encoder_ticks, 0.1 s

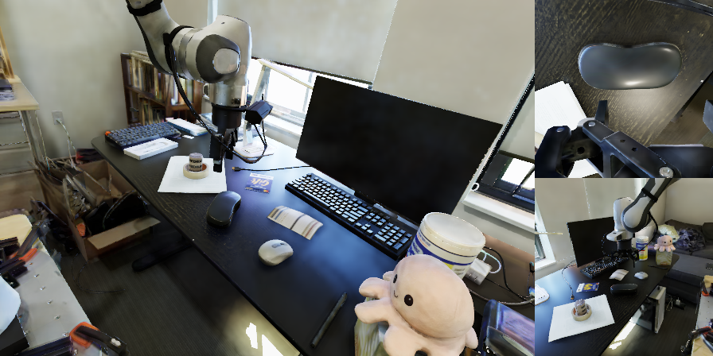R joints -14 12 18 -132 -5 143 -110, 524 36 173, 0 0 -100, -87 -49 0, 88. Camera 68 -457 491, 71 53 -45, 65 -75 13
1886,2182,2254,544,1990,3679,791,88

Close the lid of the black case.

done
